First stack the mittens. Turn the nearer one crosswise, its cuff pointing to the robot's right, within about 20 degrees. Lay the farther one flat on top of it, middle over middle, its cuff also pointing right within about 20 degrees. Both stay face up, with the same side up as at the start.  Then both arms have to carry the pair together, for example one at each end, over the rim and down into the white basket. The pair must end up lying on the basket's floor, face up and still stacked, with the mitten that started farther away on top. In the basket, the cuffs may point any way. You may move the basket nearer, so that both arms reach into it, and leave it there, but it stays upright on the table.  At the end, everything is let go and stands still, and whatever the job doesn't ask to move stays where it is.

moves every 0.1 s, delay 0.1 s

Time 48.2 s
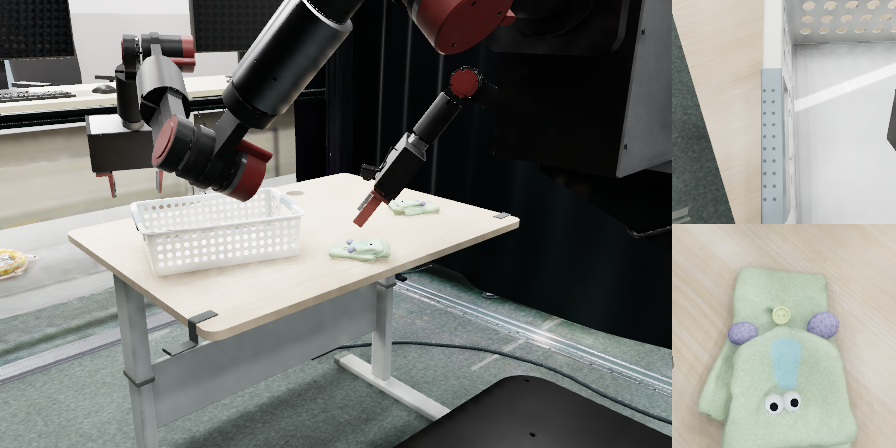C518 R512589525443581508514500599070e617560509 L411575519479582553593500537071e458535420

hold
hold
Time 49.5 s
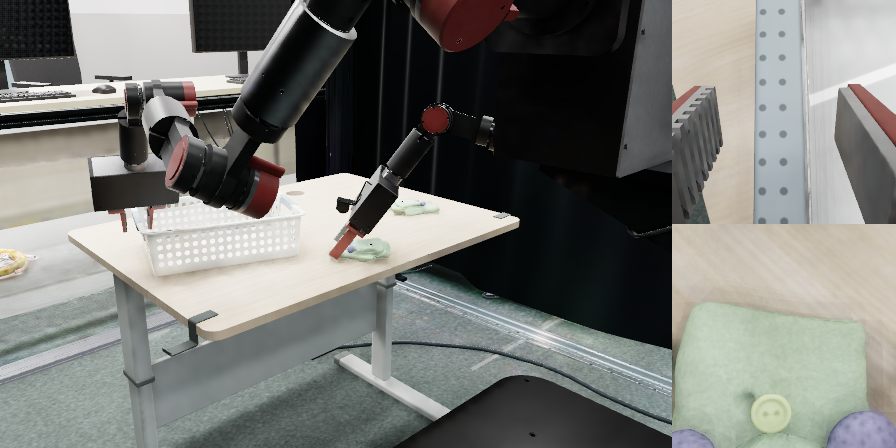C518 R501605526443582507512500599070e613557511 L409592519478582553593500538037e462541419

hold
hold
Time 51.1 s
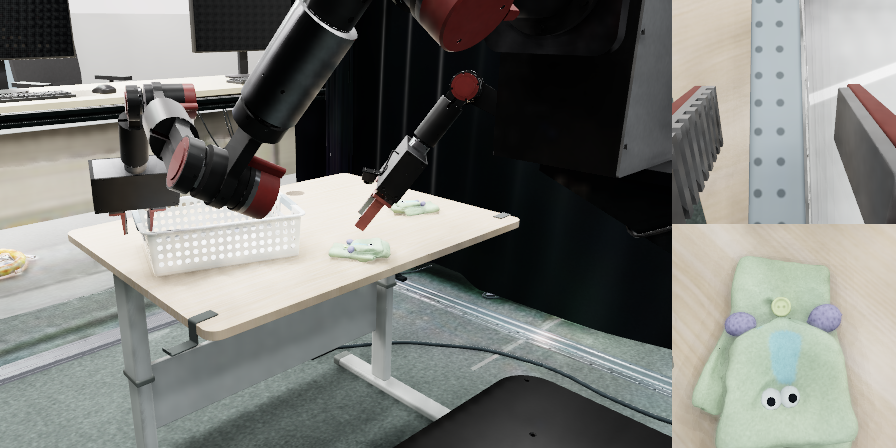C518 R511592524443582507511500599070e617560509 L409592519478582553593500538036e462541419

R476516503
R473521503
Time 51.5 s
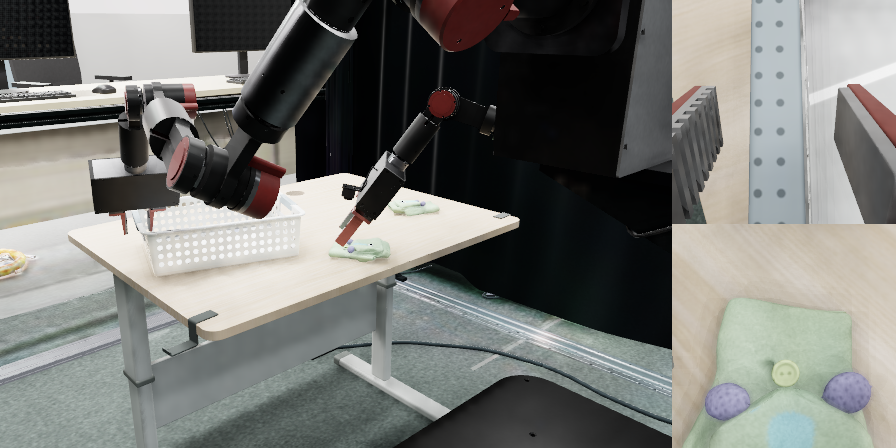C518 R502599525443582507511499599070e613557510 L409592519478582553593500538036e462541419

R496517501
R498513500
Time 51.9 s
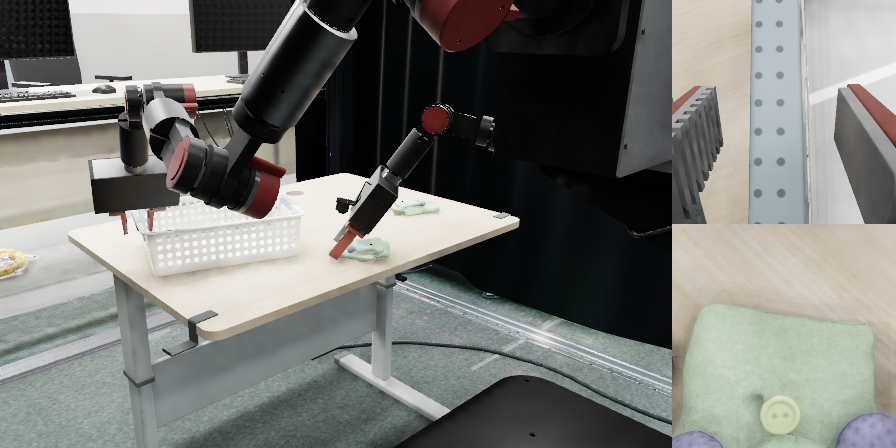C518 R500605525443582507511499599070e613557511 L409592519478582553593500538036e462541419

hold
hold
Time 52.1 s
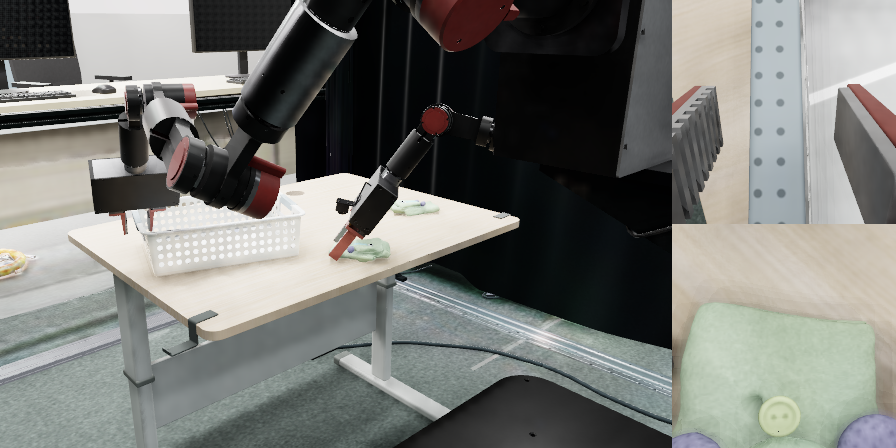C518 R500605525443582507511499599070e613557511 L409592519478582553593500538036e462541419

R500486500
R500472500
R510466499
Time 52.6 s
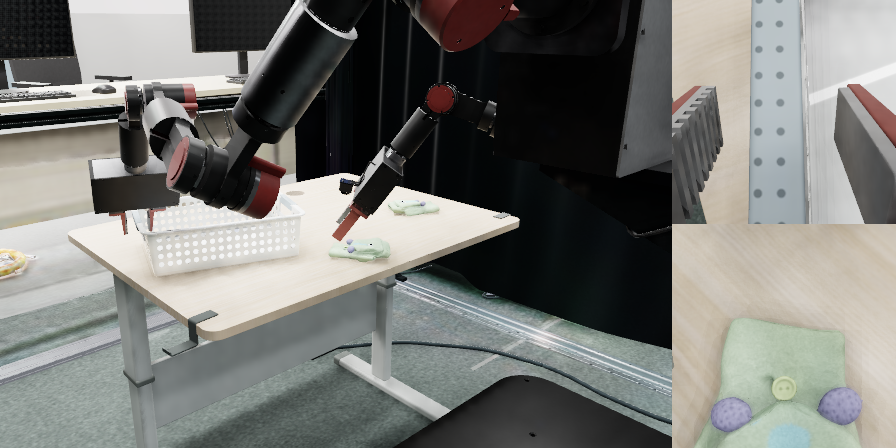C518 R503593525442581507511499599070e613557510 L409592519478582553593500538036e462541419

R529493495
R518500497
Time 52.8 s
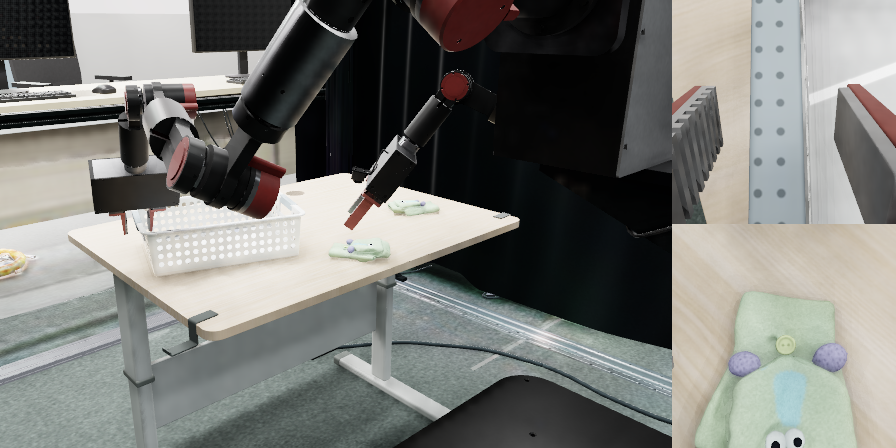C518 R511590524442581507512500599070e616559509 L409592519478582553593500538036e462541419

R505501499
hold
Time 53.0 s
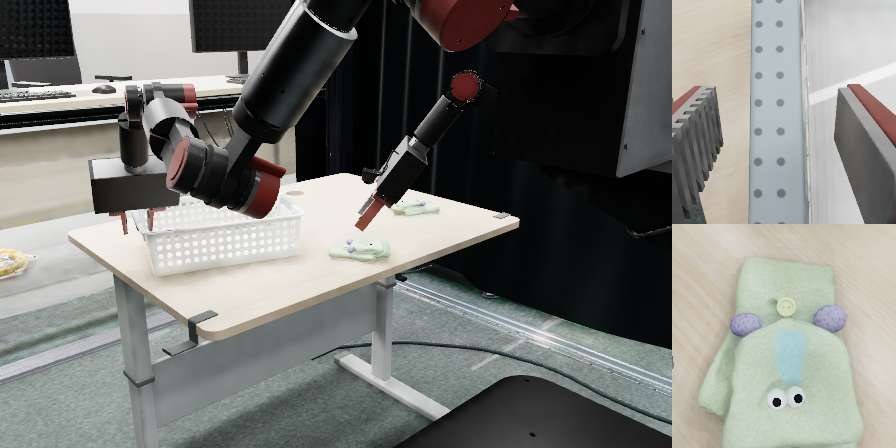C518 R512590524443582507512500599070e618560508 L409592519478582553593500538036e462541419

hold
R491505502
R482511504
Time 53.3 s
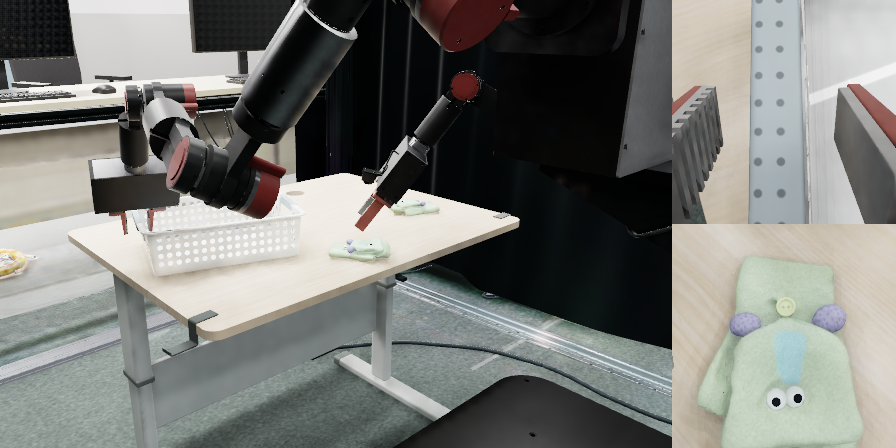C518 R512591524443582507512500599070e617560508 L409592519478582553593500538036e462541419

R476516504
R473520504
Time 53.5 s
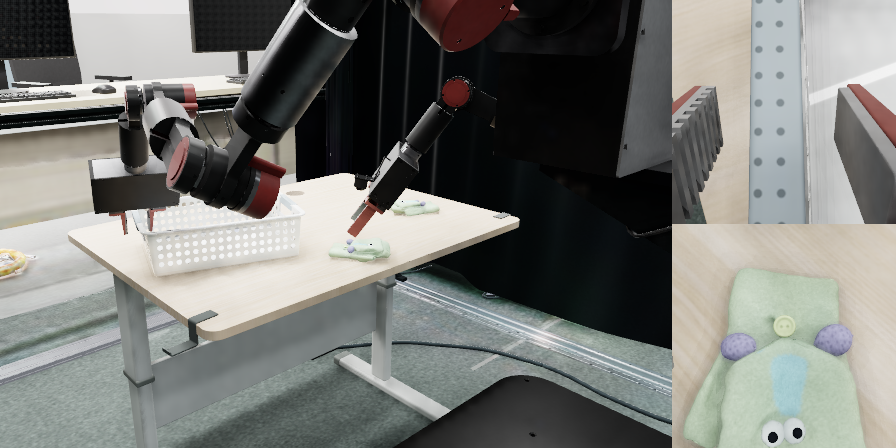C518 R506595525443582507511499599070e615558510 L409592519478582553593500538036e462541419

R482522503
R492522501
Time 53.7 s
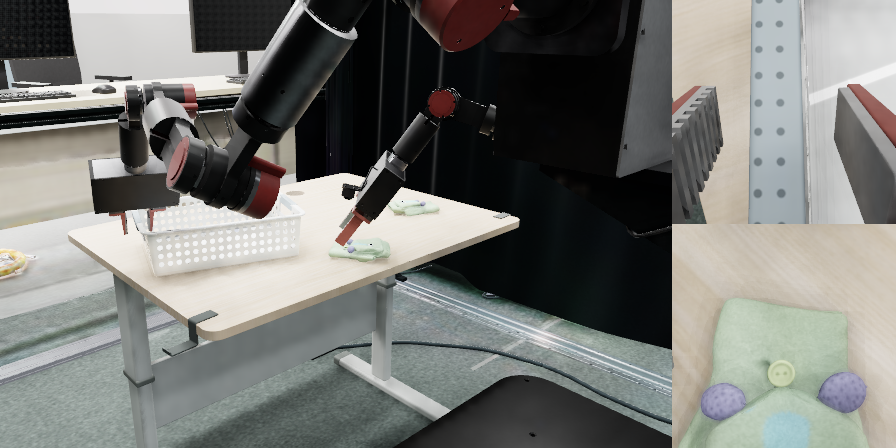C518 R502599525443582507511499599070e613557510 L409592519478582553593500538036e462541419

R497518500
R498513500
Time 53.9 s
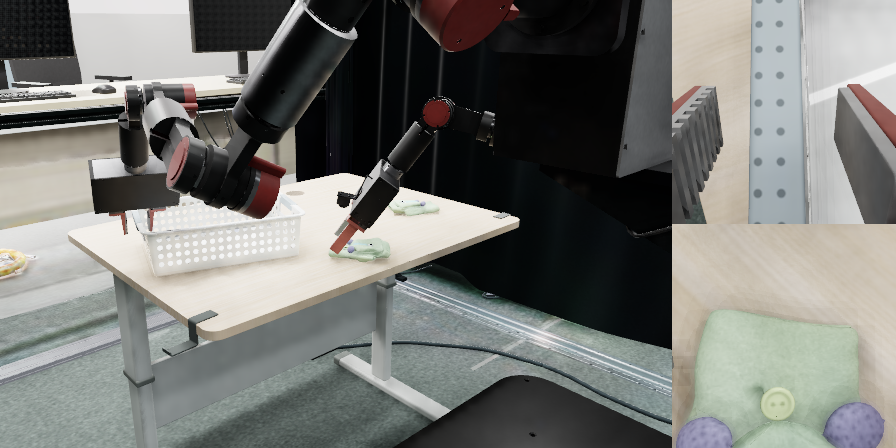C518 R501603526443582507511499599070e612557511 L409592519478582553593500538036e462541419

R499507500
hold
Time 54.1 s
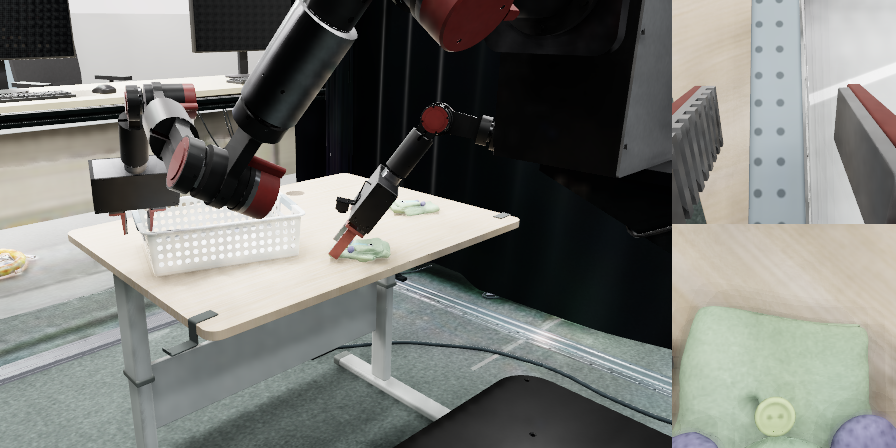C518 R500605526443582507511499599070e613557511 L409592519478582553593500538036e462541419

hold
hold
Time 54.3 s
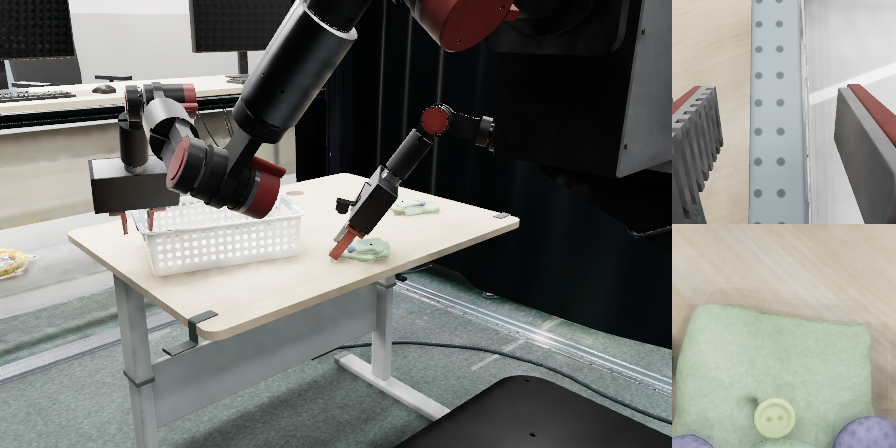C518 R500605526443582507511499599070e613557511 L409592519478582553593500538036e462541419

R500486500
R500471500
R511466498
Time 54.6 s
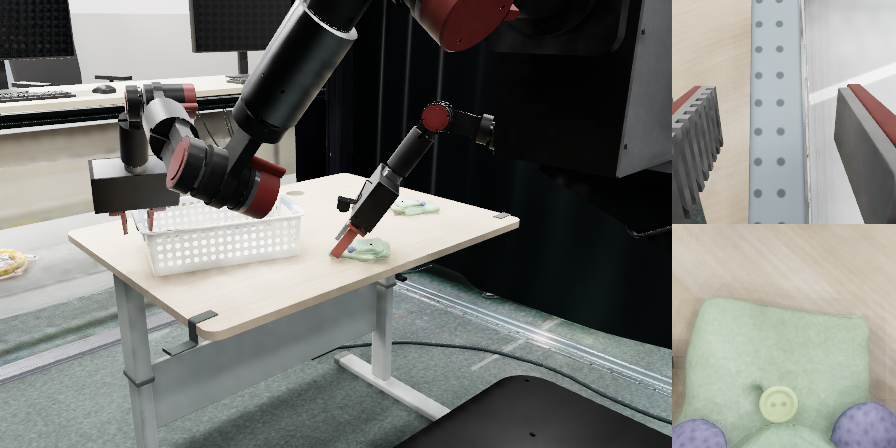C518 R501602525443582507511499599070e612557511 L409592519478582553593500538036e462541419

R521466497
R527480495
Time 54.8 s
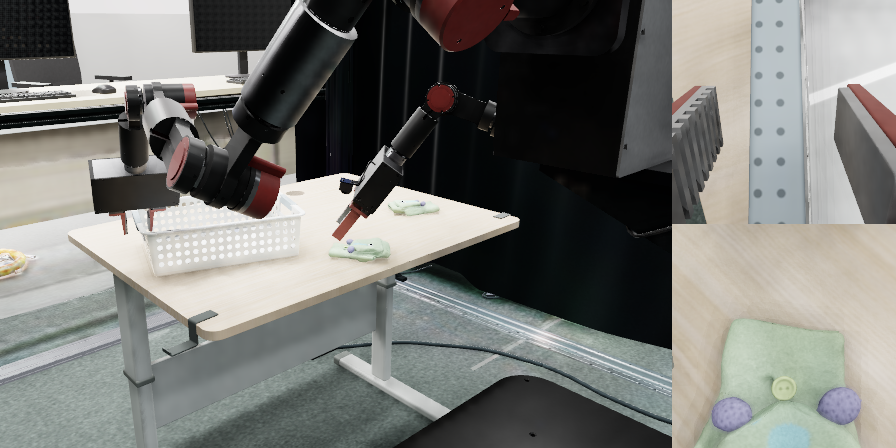C518 R505592524442581507511499599070e613557510 L409592519478582553593500538036e462541419

R529493496
R518501497
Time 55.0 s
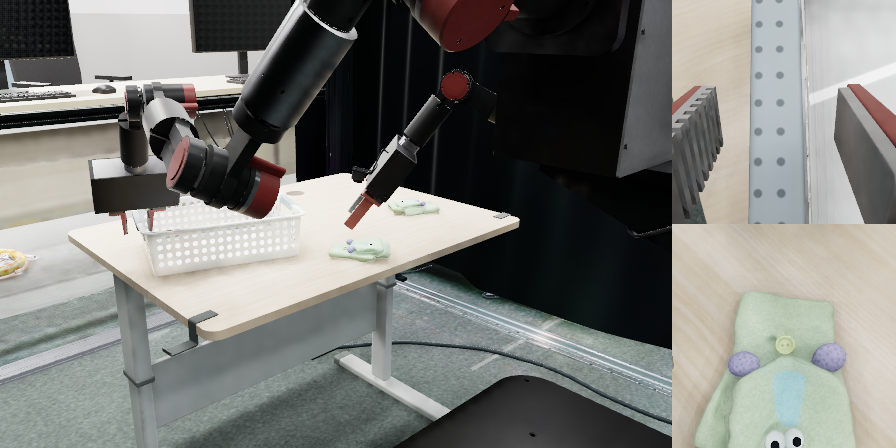C518 R509590524442581507511500599070e615559509 L409592519478582553593500538036e462541419

R505501499
hold
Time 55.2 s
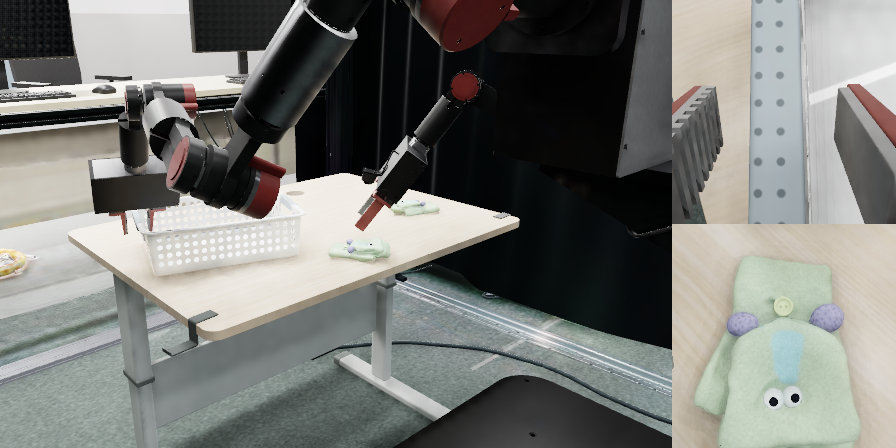C518 R512590524443582507512500599070e618560508 L409592519478582553593500538036e462541419

hold
R491505501
R482510503
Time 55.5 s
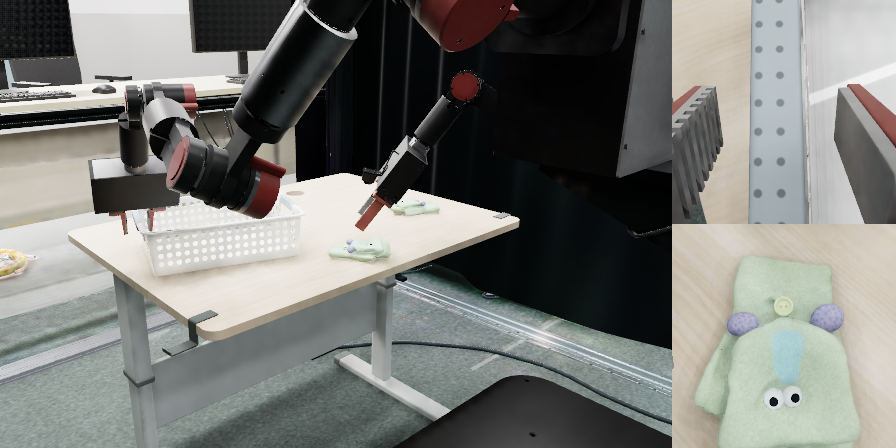C518 R512591524443582507512500599070e617560508 L409592519478582553593500538036e462541419

R476516504
R473521504
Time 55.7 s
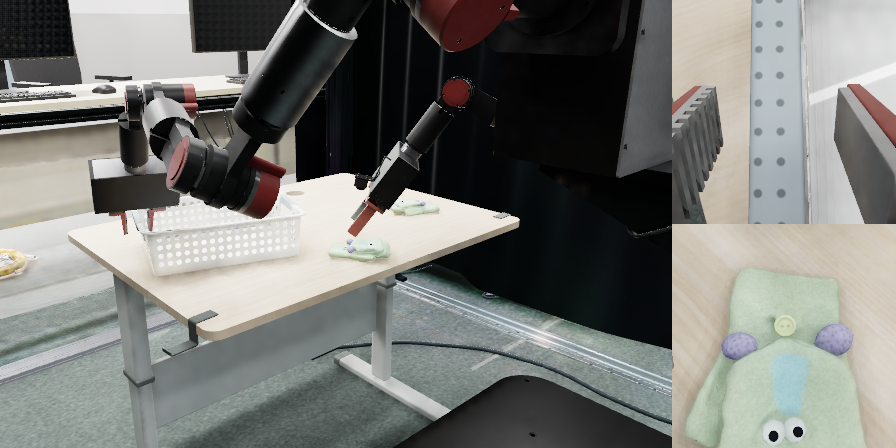C518 R508594524443582507511499599070e615559509 L409592519478582553593500538036e462541419

R482522502
R492522501
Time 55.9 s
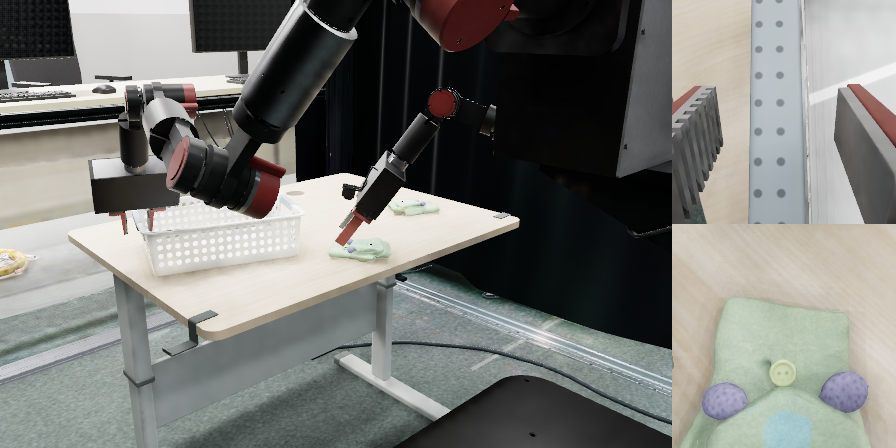C518 R502599525443582507511499599070e613557510 L409592519478582553593500538036e462541419

R497518501
R498513500
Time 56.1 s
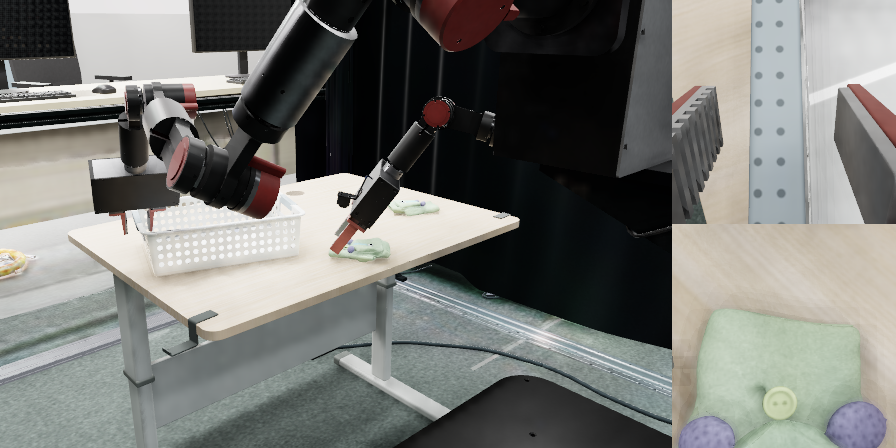C518 R501602525443582507511499599070e612557510 L409592519478582553593500538036e462541419

R499507500
hold
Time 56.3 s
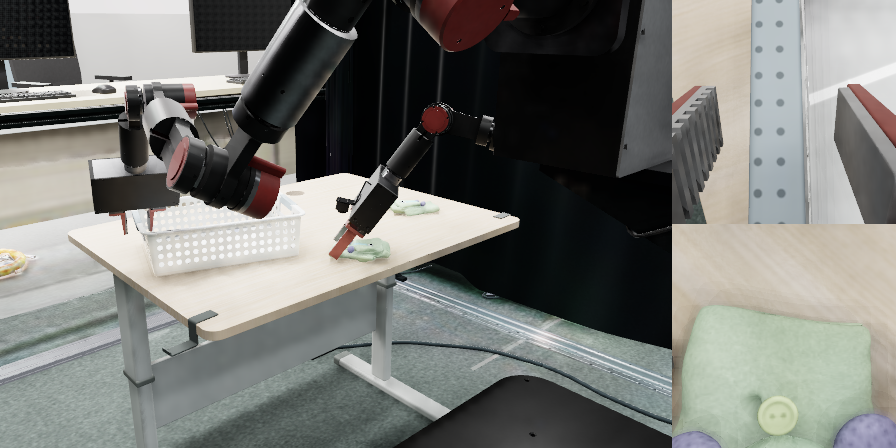C518 R500605525443582507511499599070e613557510 L409592519478582553593500538036e462541419

hold
hold
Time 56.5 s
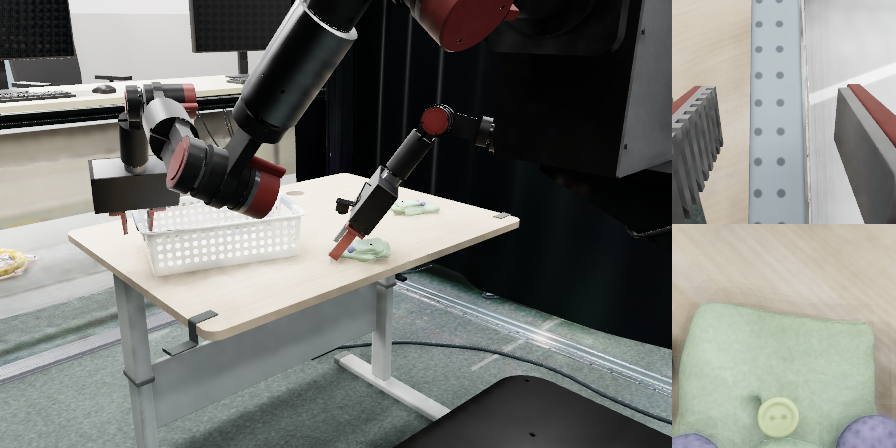C518 R500605525443582507511499599070e613557510 L409592519478582553593500538036e462541419

R500500500500500500460 L500500500500500499464
R500500500500500500460 L500501500500500499464
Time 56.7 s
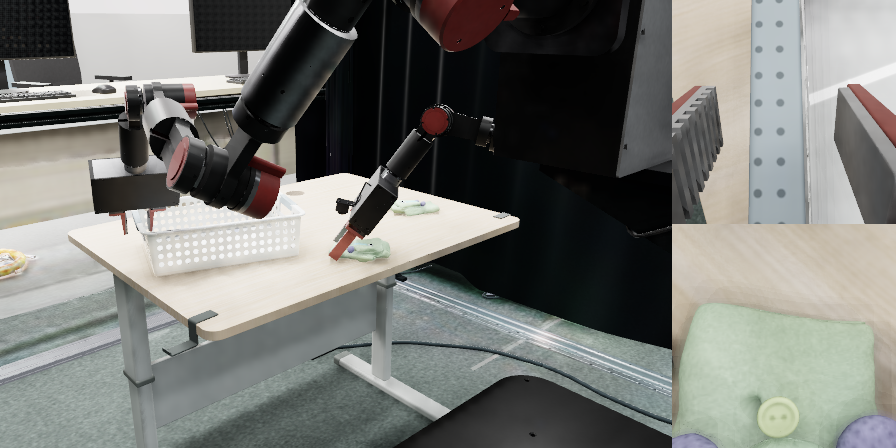C518 R500605525443582507511499599066e613557510 L410592519478582553593500538031e462541419

R500500500500500500460 L500501499500500500474
R500499500500500500460 L500499500500500500486
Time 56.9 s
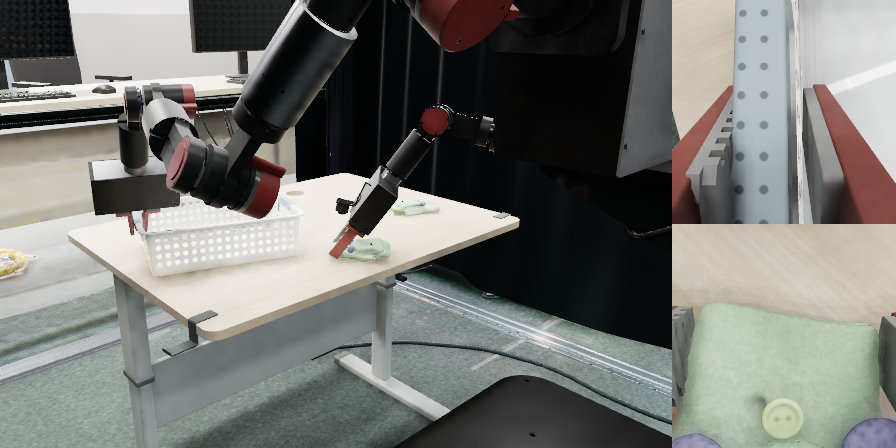C518 R500605525443582507511499599053e613557510 L410593519479582553592499538016e462541419

R500500500500500500460 L500500500500500500486
R500500500500500500460 L500500500500500500486
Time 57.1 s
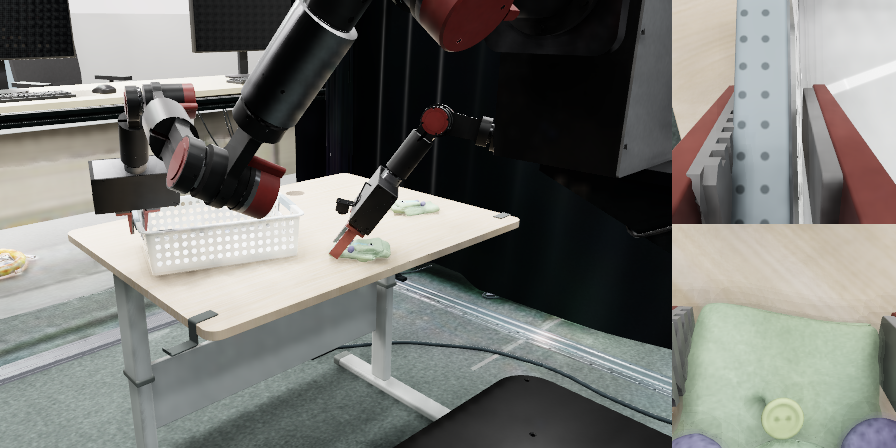C518 R500605525443582507511499599053e613557510 L410592519479582553592500538015e462541419

R501486500 L504500497500499500490
R502472501500502500490 L509499495
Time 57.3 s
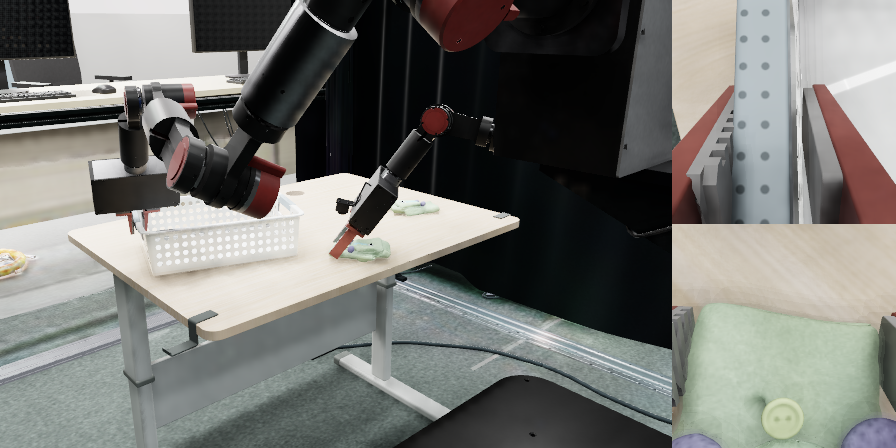C518 R501604525443582507511499599053e612557510 L410592519478582553592500539015e463541418

R514471508500515500490 L515500493500497500490
R526475515500528500490 L519500491500496500490
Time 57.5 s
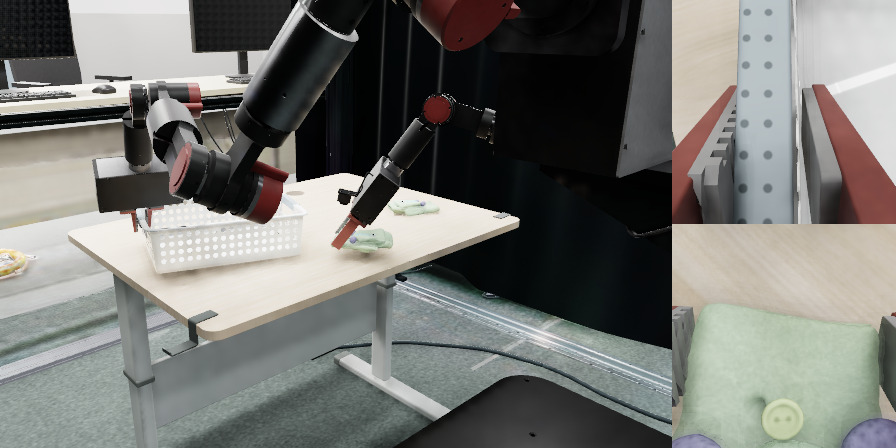C518 R502598526443582510517499599053e612557509 L412591518477581554592499540015e463543417

R532488516500532500490 L522501488499497500490
R533496517500533500490 L524500487499497500490
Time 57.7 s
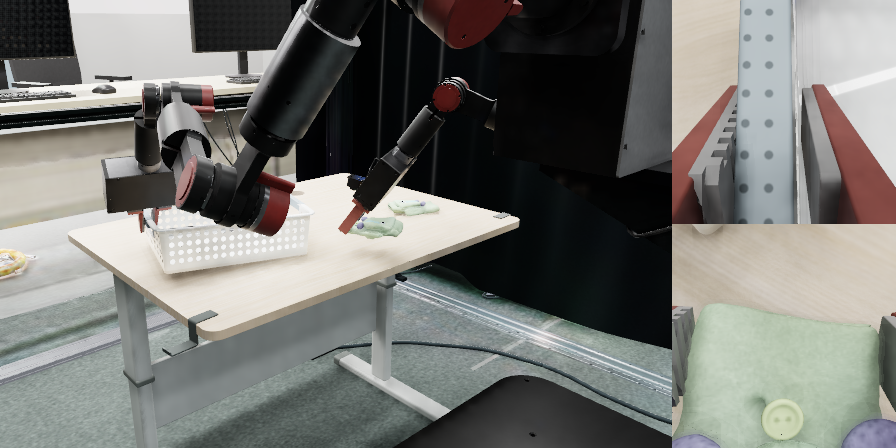C518 R508594530447581522539500592053e614557504 L416591516476581553590499543015e465546415

R534500517500534499490 L525501487500496501490
R534500517501534500490 L525501488500496501490
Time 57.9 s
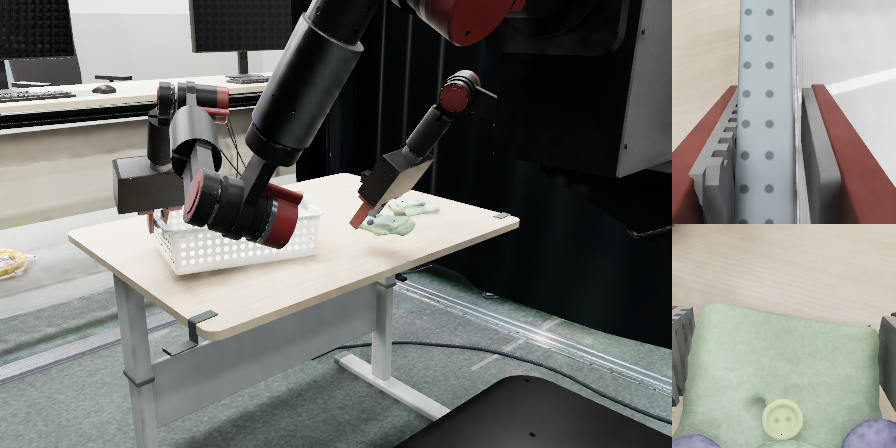C518 R515593535454582535561500579053e615557499 L421590514474581552589499546015e468549413

R534500516501534500490 L525502488499497500490
R534500516500534499490e492494498 L524502488499497500490
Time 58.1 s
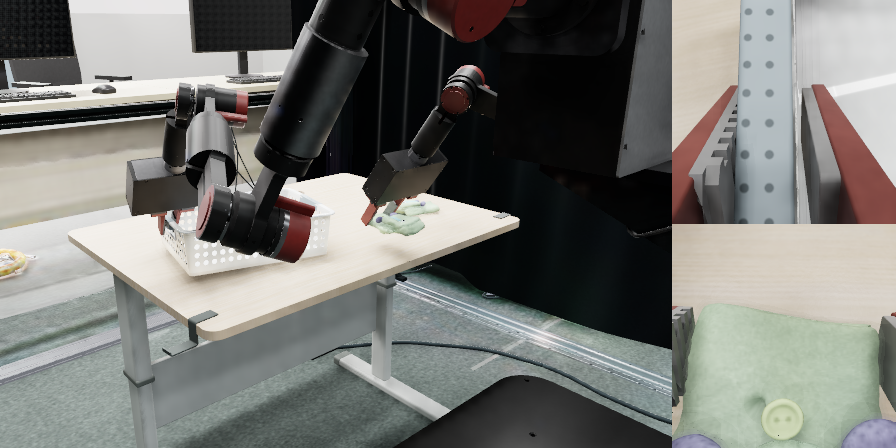C518 R522593539465581546579500561053e614556495 L426590512472581551587499549015e471553411

R534499516500534499490e488493506 L524502488499496500490
R534498519501534500490 L525502487499496500490
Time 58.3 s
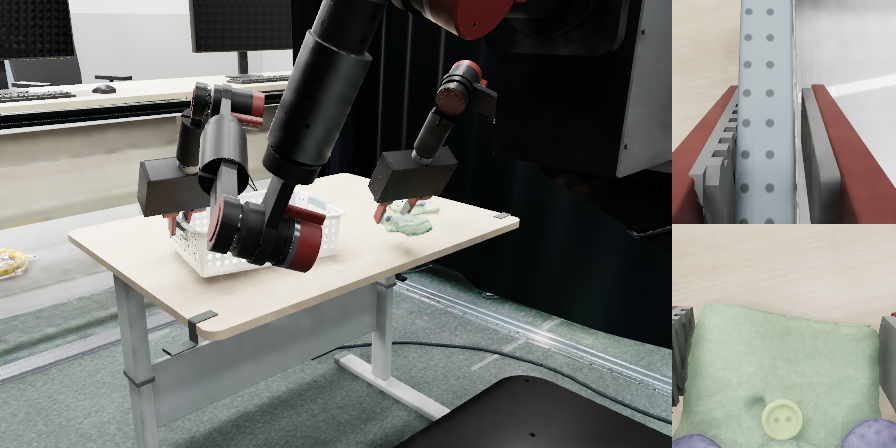C518 R531594543482582554595500532053e612554494 L433590509470581550585499553015e475556409

R534498517500533500490 L525502487500497500490
R534499517500533499490 L525502488500497500490
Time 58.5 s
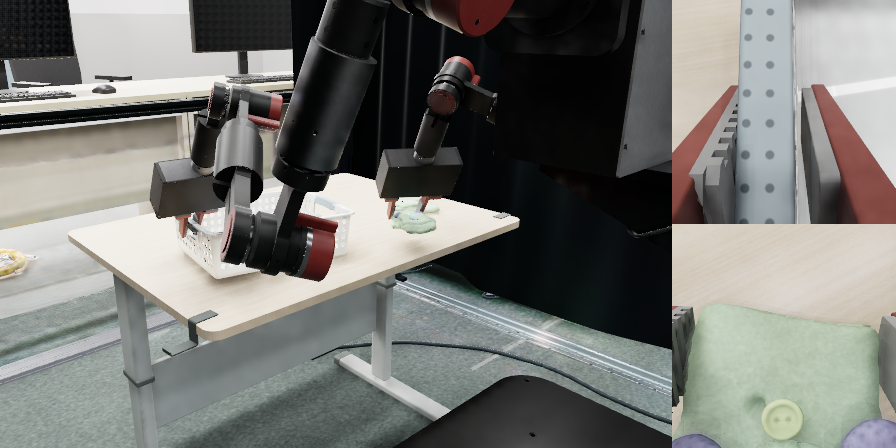C518 R537594546492582557599500513053e610552495 L437590507469581549584499555015e478558409

R533499517500534499490 L525502488499497501490
R533499517500534500490e484489526 L525502488499497501490
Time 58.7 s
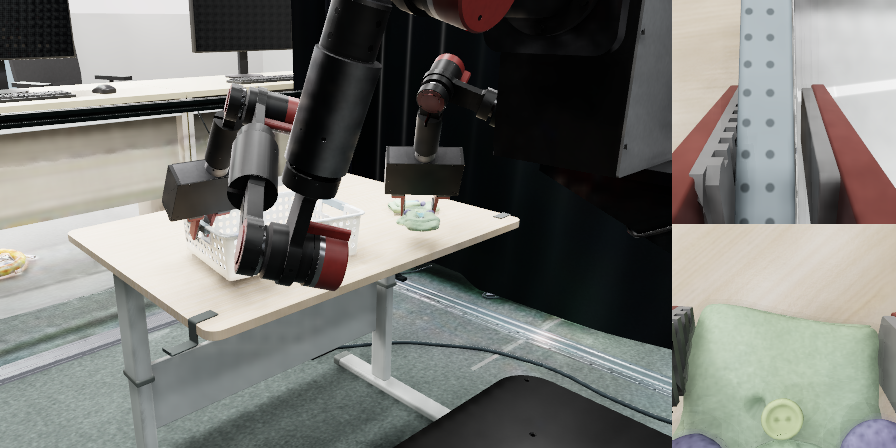C518 R544594550507582557599500487053e606550497 L442590505468581549582499557015e481561407

R534498516500534500490e486490530 L525501489499497500490
R535499518500534499490 L526501489499496500490
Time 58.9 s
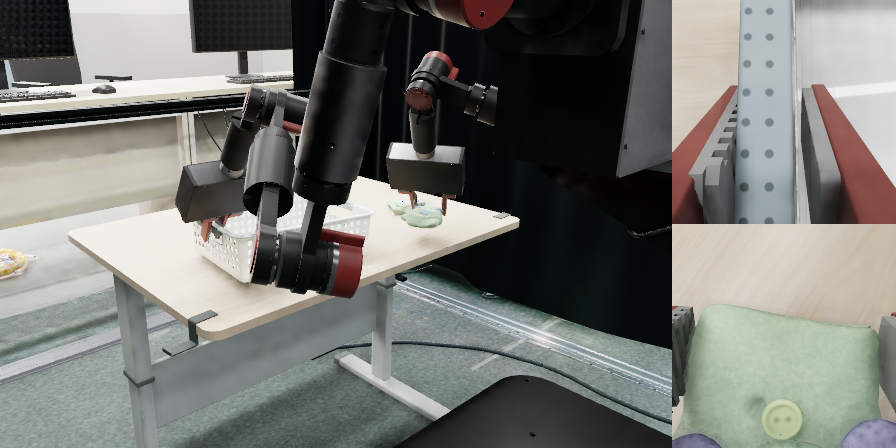C518 R551594554521582553593500462053e603547502 L447590503466581547580499559015e485563407

R532506516500533500490 L526502489500496500490
R530513516500532500490 L525502488500497500490
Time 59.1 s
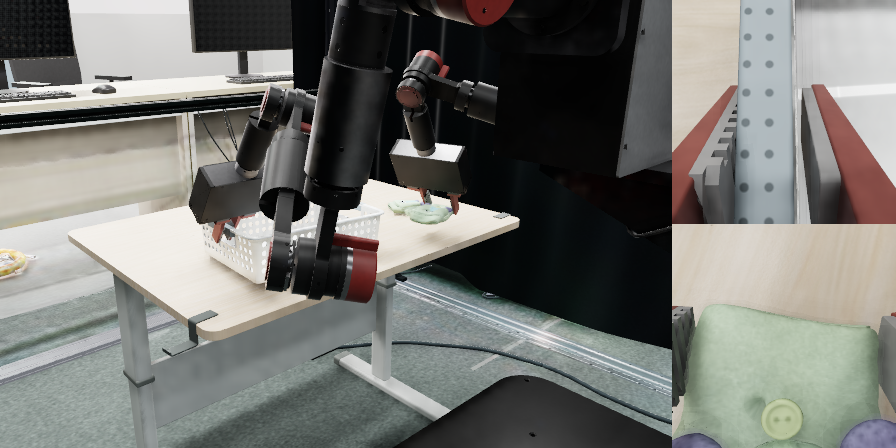C518 R558595557534582545580500440053e600545507 L452590501464581546578499562015e489565406

R518518510500519499490 L522502489499497500490
R507520504500506499490 L520502491
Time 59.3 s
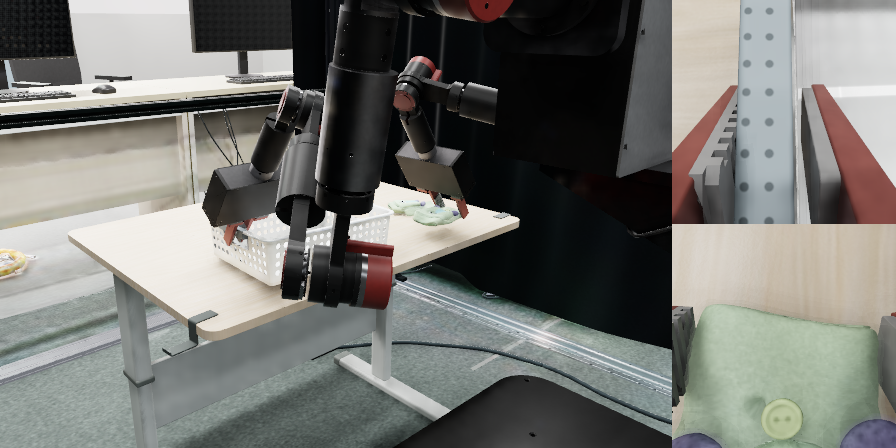C518 R564598561543582538566500425053e598543512 L457591499463581545576499565015e493566406

R502518500 L515502493499499501490
R501516500 L511502495500499500490
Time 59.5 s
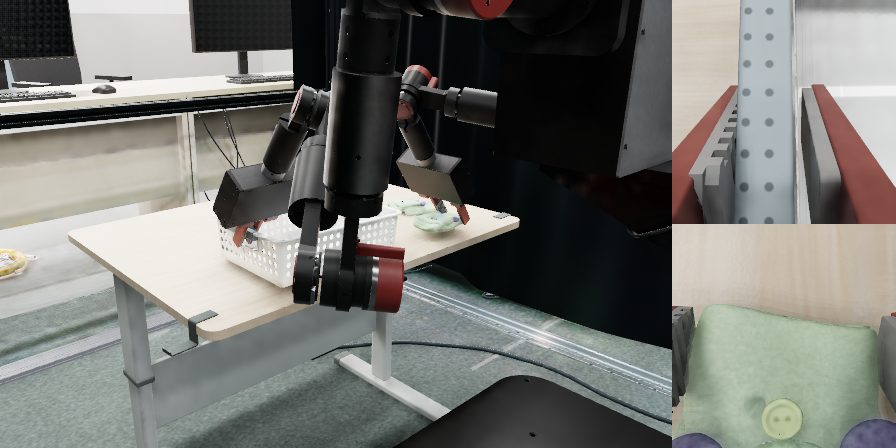C518 R565602562544582537564500423053e598543514 L462591497462581544575499566015e497568405

R500509500e502502506 L506501497
R500502500e502502505 L502501498
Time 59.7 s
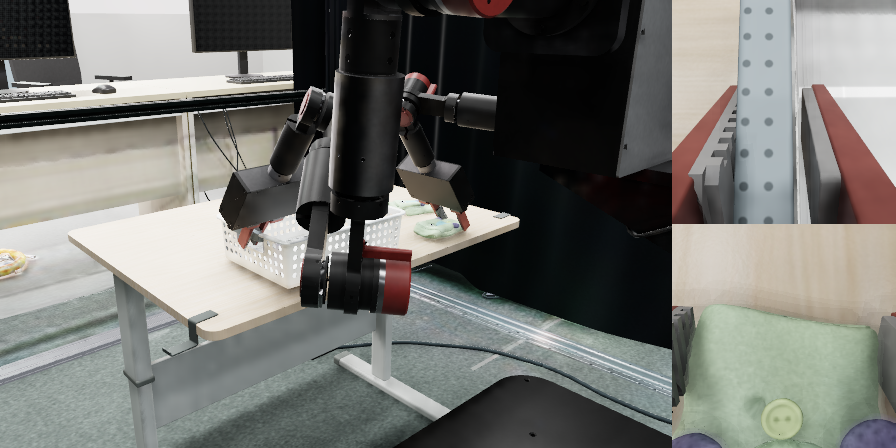C518 R565604561544582536564500423053e599544514 L463591497462581544575499567015e498568405

hold
hold
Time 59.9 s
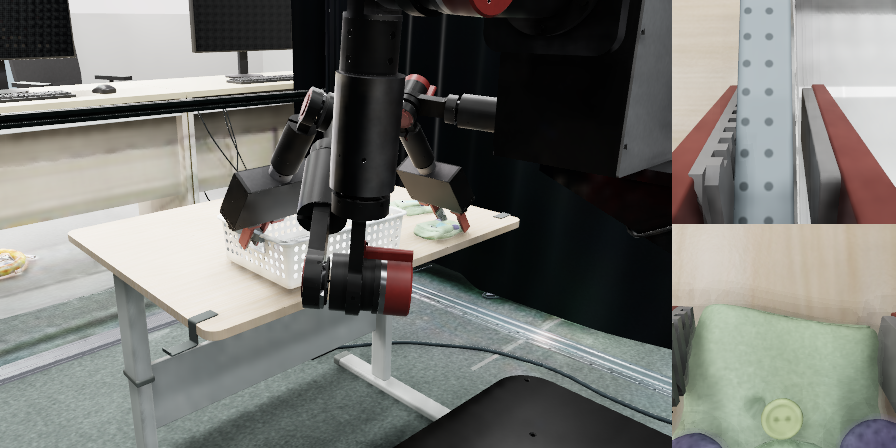C518 R565605561544582536564500423053e599544515 L463591497462581544575498567015e498568405

hold
R500500500500500500518 L500500500499500501521
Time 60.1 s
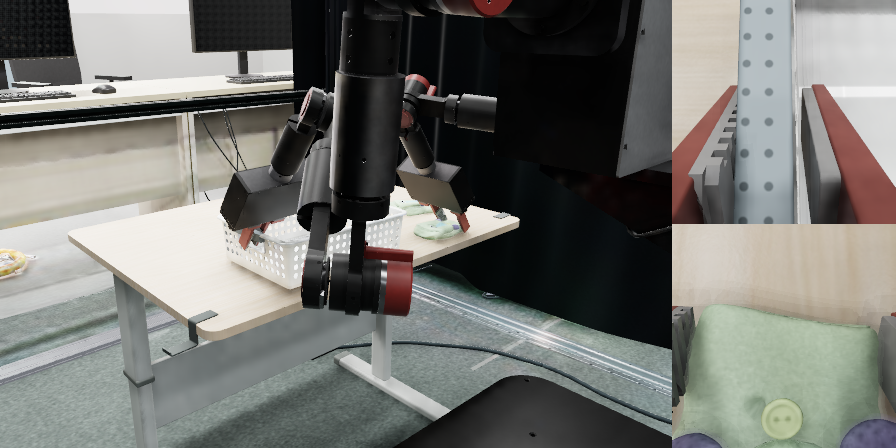C518 R565605561544582536564500423053e599544515 L463591497462581544575498567015e498568405

R500500500500500500518 L500500500499500501521
R500500500500500500514 L500500500500499500516
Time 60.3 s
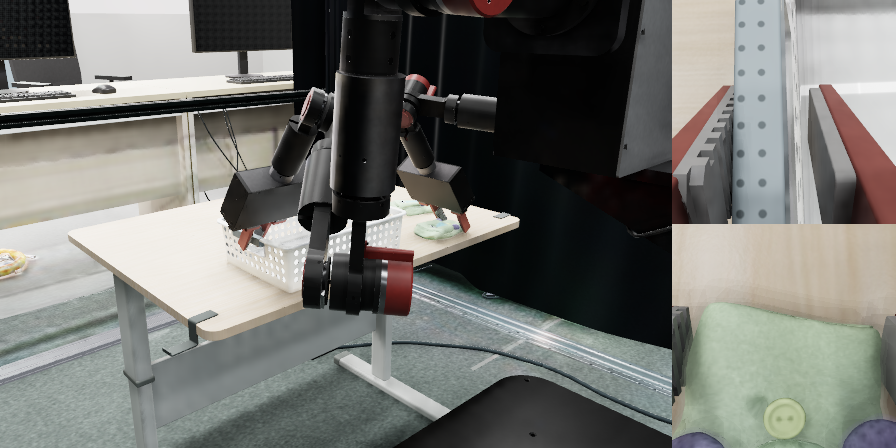C518 R565605561544582536564500423062e599544515 L463592496462582543576500565025e498568405

hold
hold
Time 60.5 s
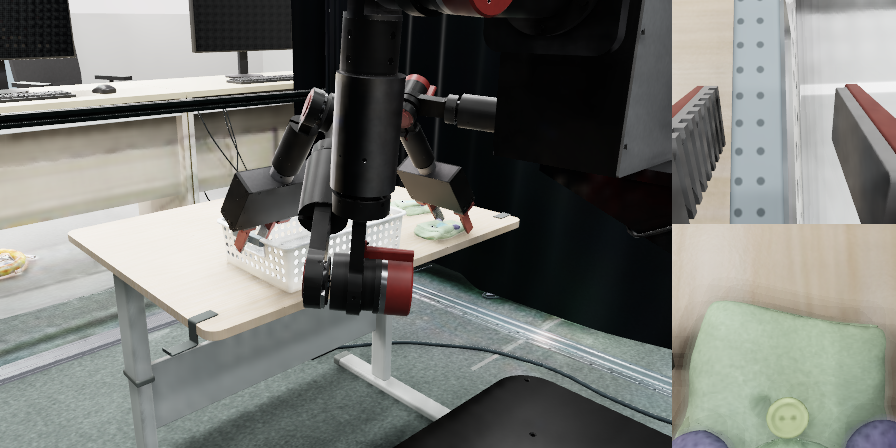C518 R565605561544582536564500423070e599544515 L463592496462582543575500566035e498568405

hold
hold
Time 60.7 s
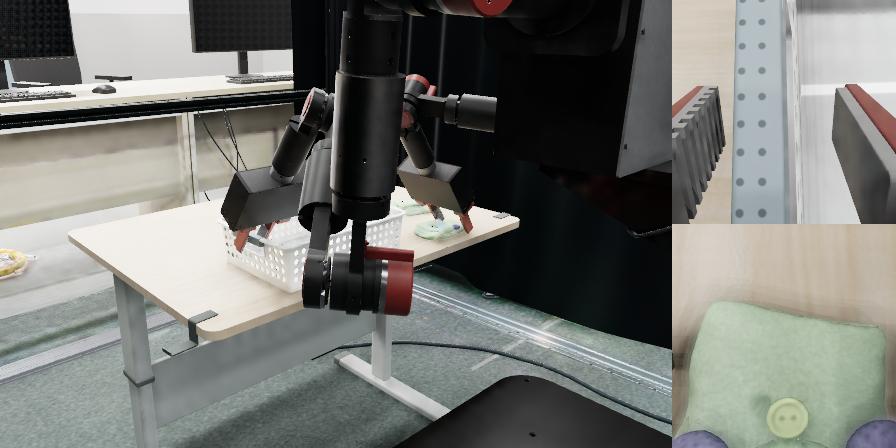C518 R565605561544582536564500423070e599544515 L463592496462582543575500566035e498568405

R497487498 L501496499
R494474496 L502493498
R490466500500490501500 L502489498
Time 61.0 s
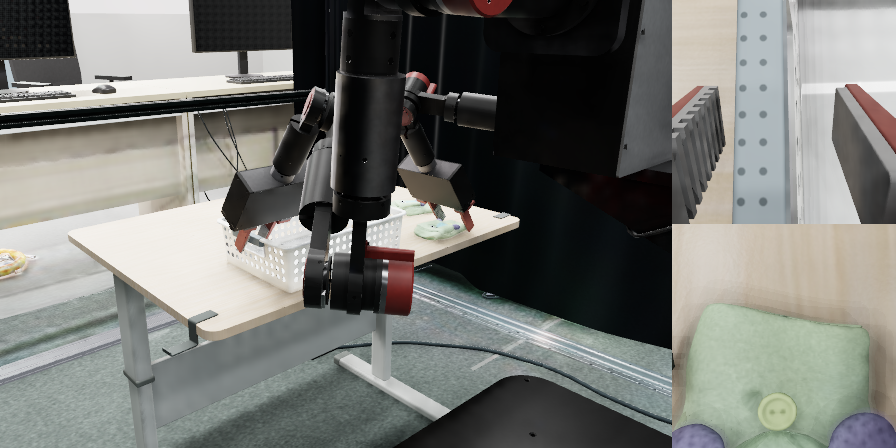C518 R564600560545582536563499422070e598543515 L464591496462582543575500566035e498568405

R489463505500481500500 L502485497
R493478511501473500500 L503482497
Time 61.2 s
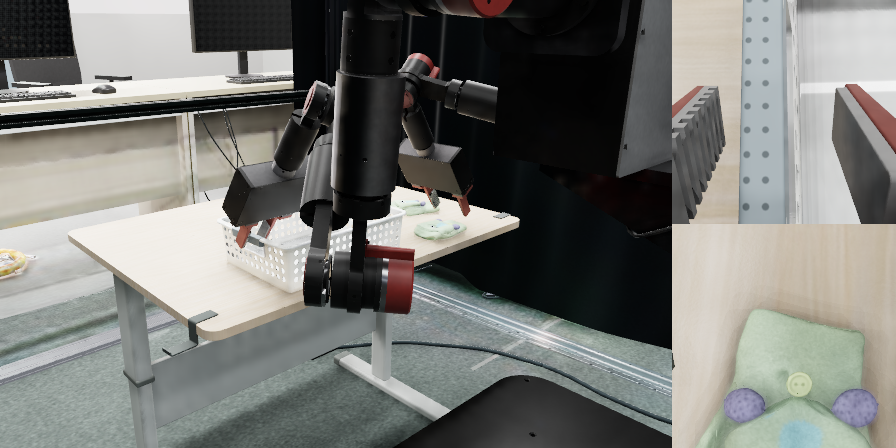C518 R562594561540582540571500430070e599544513 L464589495462582543575500566035e499568406

R496494516501468501500 L505480497500501500500
R499502517500467500500e535532502 L508480500500503500500
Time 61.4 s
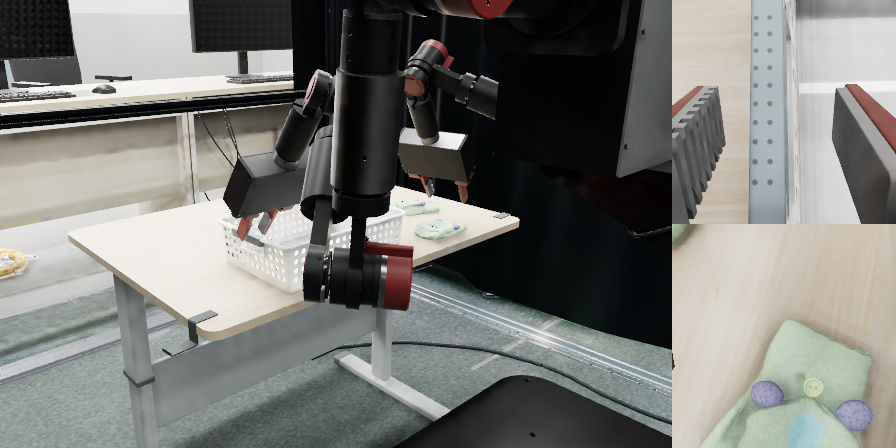C518 R560590564530582549585500447070e603548512 L465585494462582543575500566035e498567408

R499501518500467500500e536529508 L511481502501505500500
R499501519500467500500 L515485506501508500507
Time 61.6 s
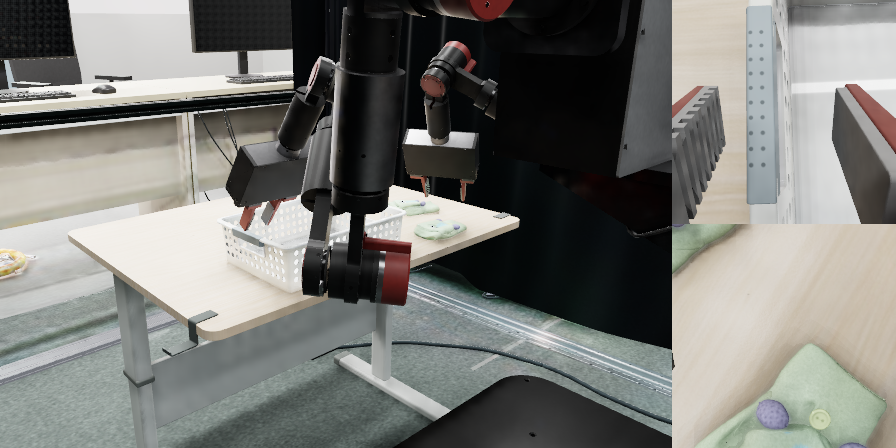C518 R559590569513582556597500477070e612556513 L468580495464582544577500563035e498567411

R498502518500467500500 L519489510501510500507
R498502518500466500500 L522493514501512501508
